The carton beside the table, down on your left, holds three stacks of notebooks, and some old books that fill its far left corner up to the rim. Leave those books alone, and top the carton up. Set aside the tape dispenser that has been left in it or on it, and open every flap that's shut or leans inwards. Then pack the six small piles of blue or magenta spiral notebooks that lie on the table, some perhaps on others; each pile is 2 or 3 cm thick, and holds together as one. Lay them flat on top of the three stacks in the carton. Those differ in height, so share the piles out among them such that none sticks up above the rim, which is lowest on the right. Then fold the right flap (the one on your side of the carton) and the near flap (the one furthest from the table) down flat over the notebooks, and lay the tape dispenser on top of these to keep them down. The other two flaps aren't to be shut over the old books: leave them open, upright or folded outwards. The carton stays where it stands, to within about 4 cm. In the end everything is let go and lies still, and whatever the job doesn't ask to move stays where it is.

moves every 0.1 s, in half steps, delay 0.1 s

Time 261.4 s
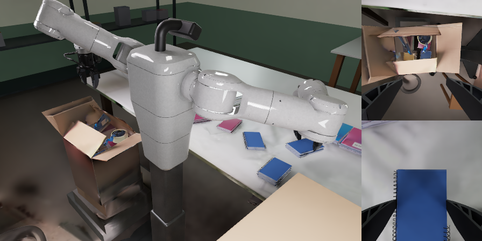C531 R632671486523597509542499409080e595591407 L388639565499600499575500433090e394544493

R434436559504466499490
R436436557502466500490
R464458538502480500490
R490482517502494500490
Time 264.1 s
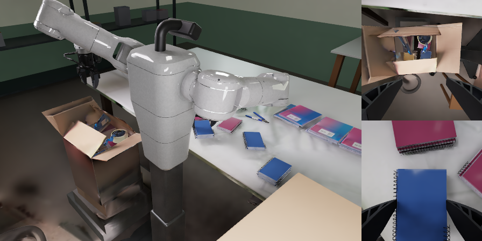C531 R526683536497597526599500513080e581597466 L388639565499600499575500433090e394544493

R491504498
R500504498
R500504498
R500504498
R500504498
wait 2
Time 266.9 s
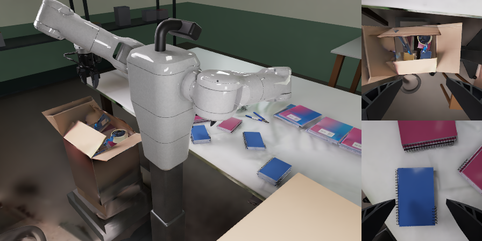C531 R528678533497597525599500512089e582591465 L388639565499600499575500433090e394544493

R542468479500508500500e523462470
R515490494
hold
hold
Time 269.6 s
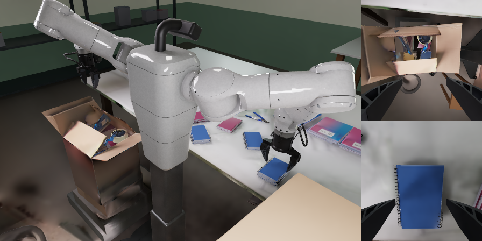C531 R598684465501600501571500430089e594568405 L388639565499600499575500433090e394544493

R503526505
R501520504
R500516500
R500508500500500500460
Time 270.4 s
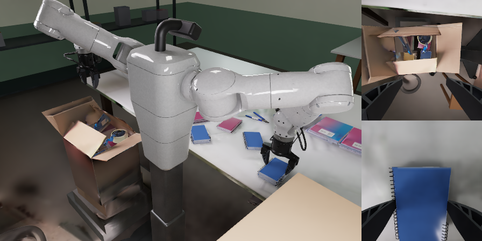C531 R599689466501600501571500430080e595570408 L388639565499600499575500433090e394544493

R499468502500498500490
R496434507500496500490
R484420535502486500490
R468424555502476500490
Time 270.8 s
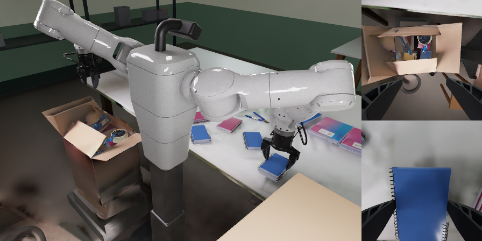C531 R598681467501600501573500432080e594567407 L388639565499600499575500433090e394544493

R457430570500466500490
R455436577500464498490
R451438576501464498490
R446436573502462500490
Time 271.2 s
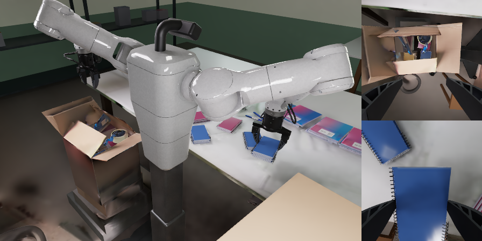C531 R589668480500600501586500449080e593559415 L388639565499600499575500433090e394544493

R442438568500464500490
R440438566501466498490e477448565
R438438565501464498490e470446563
R437438561500464498490
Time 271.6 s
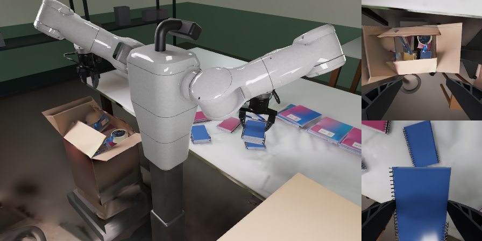C531 R577655493500600501596500472080e590551426 L388639565499600499575500433090e394544493

R462464538500478500490
R489486515502492500490
hold
hold
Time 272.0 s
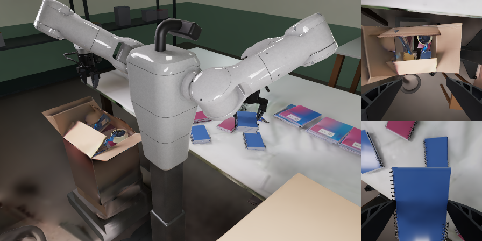C531 R571649499500600502599500485080e587546433 L388639565499600499575500433090e394544493

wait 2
R499504506e498500509
R493514522497496497490e494502536
R484528545496492493490e486508571
R465542568496486493490e479518600
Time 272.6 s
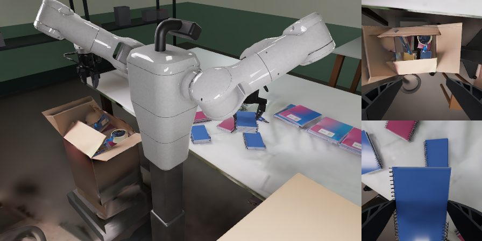C531 R570651502502600501599498486080e586547438 L388639565499600499575500433090e394544493

R444554584497482495490e467530619
R416564593497480497490e453542629
R389570595498478499490e439554630
R367570588500476502490e430560620
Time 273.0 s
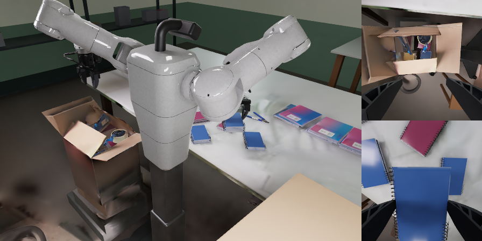C531 R557662519505600499600495498080e579554460 L388639565499600499575500433090e394544493

R356564576501478506490e426560600
R360554559502480508490e429554581
R382540541504484507490e440544558
R425522522503490505490e462526532
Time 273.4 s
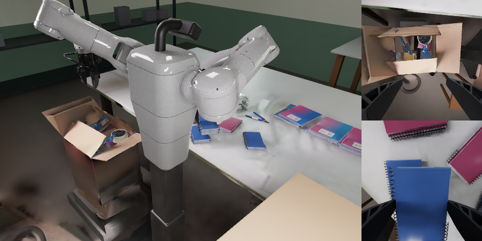C531 R533673532502600500599498512080e567564479 L388639565499600499575500433090e394544493

R469508510e484512512
R493502504
hold
hold
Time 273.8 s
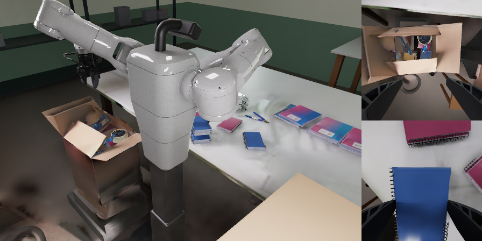C531 R524676535499600502599500516080e562567483 L388639565499600499575500433090e394544493

hold
R498514500
R498526500
R500528498
R502526500
R502518500
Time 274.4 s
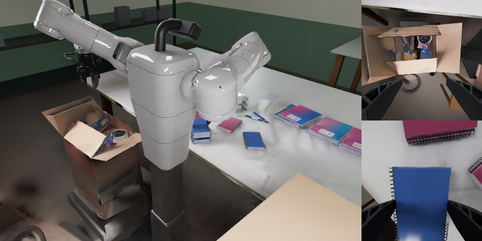C531 R524680535499600502599500516080e562570483 L388639565499600499575500433090e394544493

R500512498
R500504500500500498514
R500502500500500498510
R502502500500500500509
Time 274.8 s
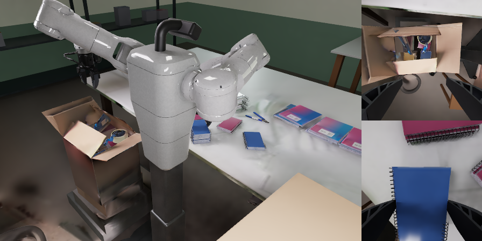C531 R523682535500600502599500516084e562572484 L388639565499600499575500433090e394544493

hold
hold
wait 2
R502470500
R504440499
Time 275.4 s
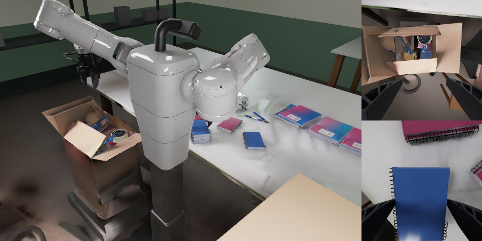C531 R524682535500600502599500516089e562571483 L388639565499600499575500433090e394544493

R521436495502504500500
R536448487502508500500
R554450478502512500500
R564446474504514501500
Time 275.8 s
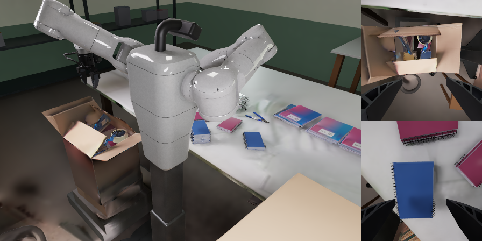C531 R529671533500600502599500512089e566562479 L388639565499600499575500433090e394544493

R543466483502508500500
R515488494
hold
hold
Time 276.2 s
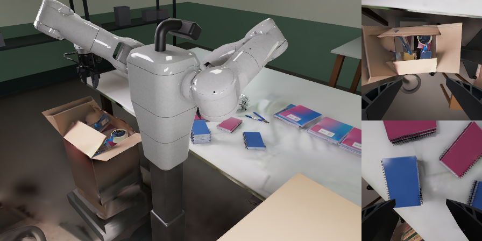C531 R536665530500600503600500507089e570557473 L388639565499600499575500433090e394544493

hold
R505502497500502500500e501498498
R522510488500506498500e504496493
R551520479498512499500e509492487
R578530467495518497500e514488480
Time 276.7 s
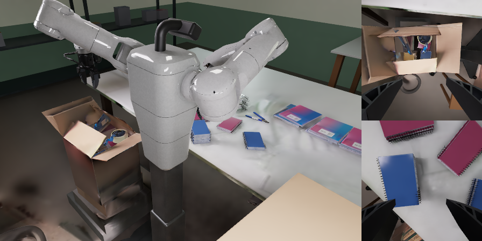C531 R538667529500600503600500504089e571557472 L388639565499600499575500433090e394544493

R604536454495524495500e517486475
R619538440493528496500e520484471
R634538426493532496500e522482464
R645534409495534495500e523478459
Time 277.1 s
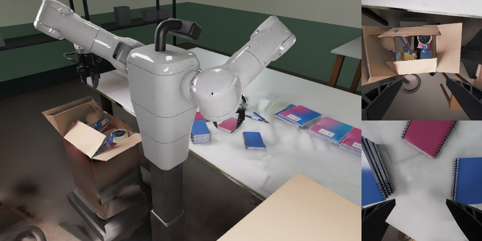C531 R558674519502600498599498487089e574554467 L388639565499600499575500433090e394544493

R651530393495538495500e524476453
R650524379497540497500e523478451
R642518366499542496500e522478447
R633510352499542496500e521478443
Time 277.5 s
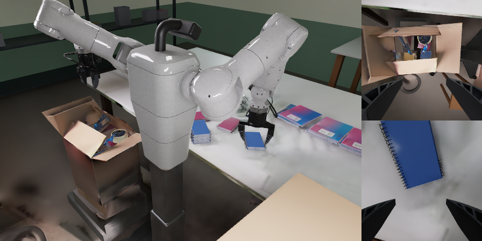C531 R587680497503600496592496461089e579549458 L388639565499600499575500433090e394544493

R617502348500540498500e519480444
R602498343502540500500e517482444
R584494346504538499500e513484445
R566490348502536500500e512486448
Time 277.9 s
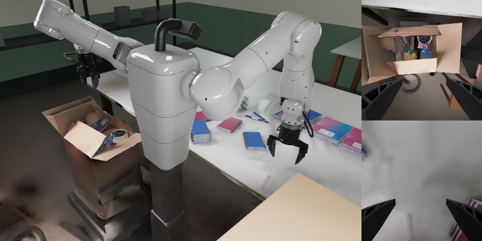C531 R610681467502600497578496437089e582545447 L388639565499600499575500433090e394544493

R548488361502534501500e509488451
R533488375504530501500e508490455
R521490392504524499500e505492460
R512492413504520499500e505494468
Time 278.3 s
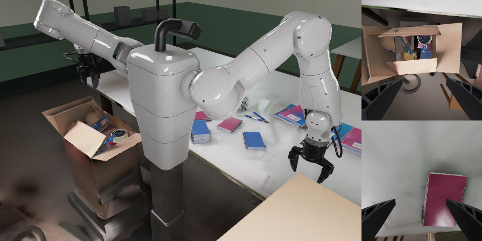C531 R619678441501600499562498422089e584543438 L388639565499600499575500433090e394544493

R505494437504514501500e503496477
R503496462502508501500e501498485
R501498485e501498494
hold
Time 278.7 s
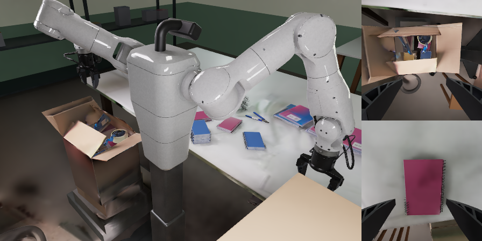C531 R620677430501600501555500417089e584542434 L388639565499600499575500433090e394544493

hold
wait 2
R515524501500498500500
R527546502500496500500
R517546504
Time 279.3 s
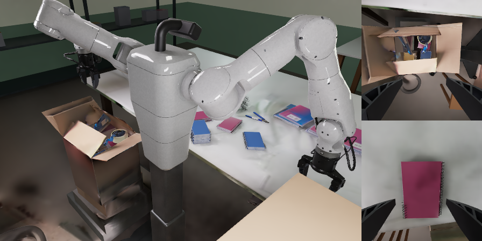C531 R622680429501600501556500417089e586544434 L388639565499600499575500433090e394544493

R507532504
R503528505
R505528505
R503522503
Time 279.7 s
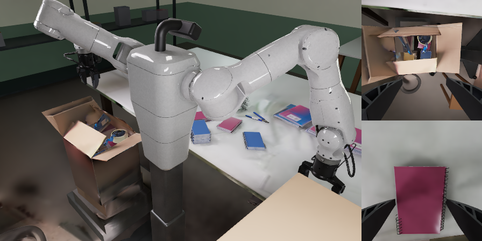C531 R624687430501600501556500417089e589551435 L388639565499600499575500433090e394544493

R502516501
R500508500500500500460
R500504500500500500460
R500502500500500500460
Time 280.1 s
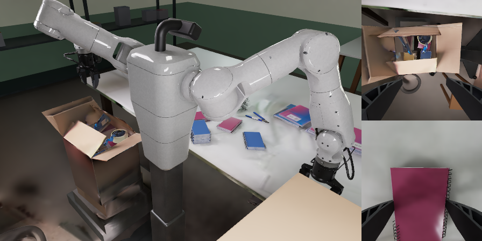C531 R624689430501600501556500417081e590553435 L388639565499600499575500433090e394544493

R500502500500500500460
R500502502500500500460
R499466504
R496430509
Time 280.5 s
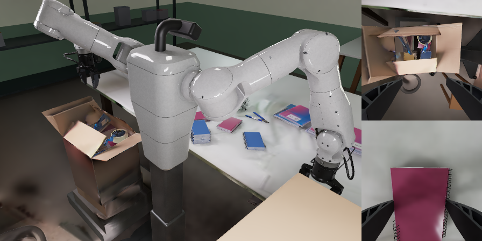C531 R623688430501600501556500417082e589552435 L388639565499600499575500433090e394544493

R489416538500492498490
R476424561500488498490
R468430578500486498490
R465434583500484498490
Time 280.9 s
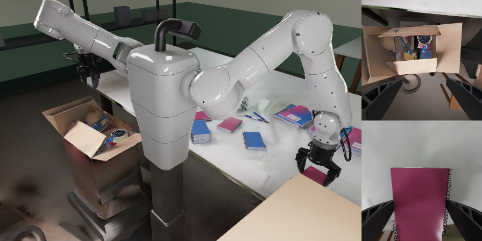C531 R620674438501600501560500420082e582540438 L388639565499600499575500433090e394544493

R461436586500484500490
R461436584500484500490
R460434582501484498490
R458434580501484498490
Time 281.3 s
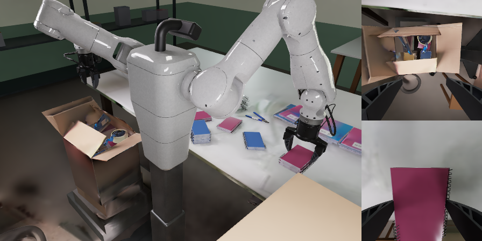C531 R612661455501600501568500427082e571530443 L388639565499600499575500433090e394544493

R455434579500484500490
R455434579500484500490
R453434579500484498490
R451434578500484498490
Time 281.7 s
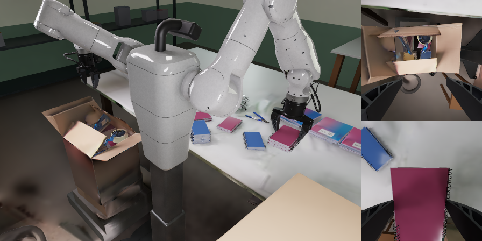C531 R602648471500600501575501434082e558522447 L388639565499600499575500433090e394544493

R451434576500482498490
R452434575501484498490
R473460548501490498490
R494486518
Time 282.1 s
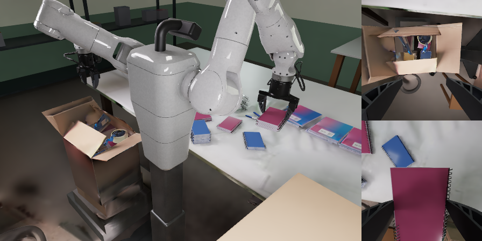C531 R593636484500600501581500442082e548518449 L388639565499600499575500433090e394544493

hold
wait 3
R497504505498496500490e501502504
R490520517493488498490e508510517
R476542537487478497490e519522535
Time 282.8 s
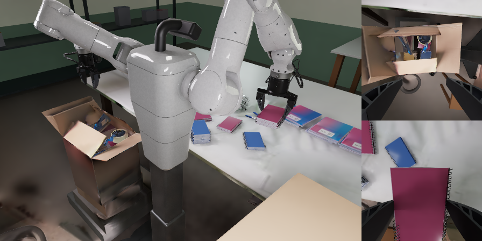C531 R592635486502600500584499445082e547519450 L388639565499600499575500433090e394544493

R458562556485468496490e524536550
R440576574485460496490e529546561
R415586589487454497490e531558567
R388588599492450500490e529568569
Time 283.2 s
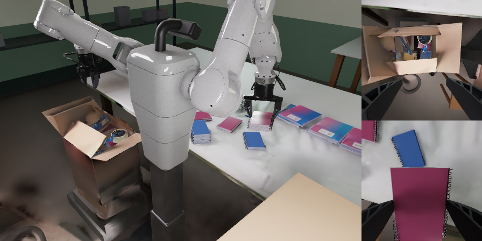C531 R584648498507599490594490467082e552526460 L388639565499600499575500433090e394544493

R363586605497452505490e527576568
R343576606502456508490e524584564
R333560598507460511490e518584557
R332542588512468514490e512580549
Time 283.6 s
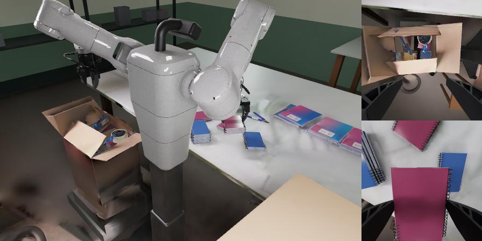C531 R557665519510599491600490499082e557542473 L388639565499600499575500433090e394544493

R345526575512478514490e506572540
R369512561512484514490e503562530
R397502544509490512490e501548520
R440498525504494507490e501528512
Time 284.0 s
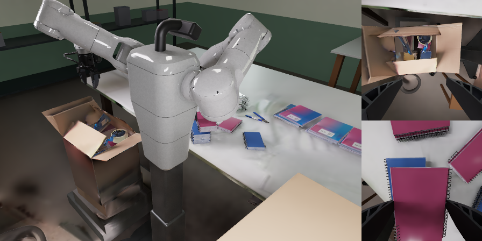C531 R529669533502600500599498514082e558555481 L388639565499600499575500433090e394544493

R474498511e499512504
R493500504
hold
hold
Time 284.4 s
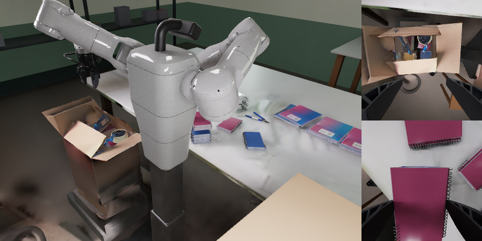C531 R524669535500600501599500516082e558559482 L388639565499600499575500433090e394544493

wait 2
R500512500
R500524500
R500528498
R500526498
R500518500e513522501
